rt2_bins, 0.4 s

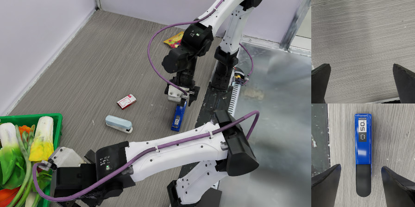R 116 -21 102, -3 45 -89, 100 7 0, 58. L 241 400 167, 55 -12 -83, -17 -98 3, 86. Camera 4 561 868, 20 -57 -80, -94 -34 0

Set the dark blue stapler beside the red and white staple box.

0 128 126 97 119 129 133 82 128 128 128 128 128 128 0
